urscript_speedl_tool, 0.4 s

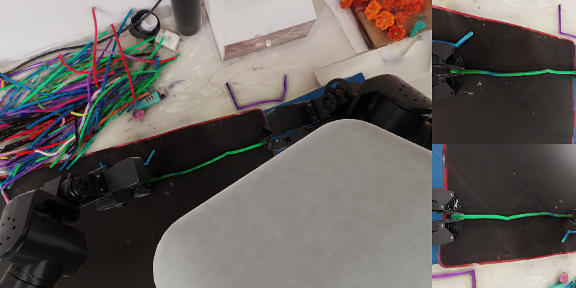R 111 851 139, -48 86 -16, -31 0 95, 5. L -146 855 54, 48 87 16, 31 0 -95, 4. Camera 868, 0 99 16, 100 0 0

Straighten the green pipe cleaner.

speedl(in_tool([-0.001, 0.000, -0.001, 0.00, 0.01, -0.01]), a=5) # right
rq_move(201) # right
speedl(in_tool([-0.001, 0.000, 0.000, 0.00, 0.01, 0.00]), a=5) # left
rq_move(202) # left
